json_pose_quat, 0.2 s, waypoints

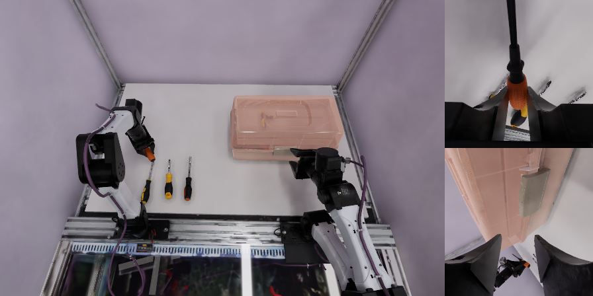R 224 -241 193, 81 6 -58, -58 -5 -82, 46. L 303 325 69, 13 4 -99, 54 -84 4, 24. Camera -205 -8 944, 52 2 -85, 3 -100 -1
{"right": {"position": [0.224, -0.241, 0.193], "rotation": [0.336, -0.655, 0.600, -0.314], "gripper": 0.046}, "left": {"position": [0.303, 0.325, 0.069], "rotation": [0.001, -0.958, -0.280, -0.065], "gripper": 0.024}}

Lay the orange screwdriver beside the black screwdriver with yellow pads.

{"right": {"rotation": [0.335, -0.658, 0.599, -0.310]}, "left": {"position": [0.255, 0.349, 0.077], "rotation": [0.008, -0.982, -0.185, -0.042], "gripper": 0.000}}
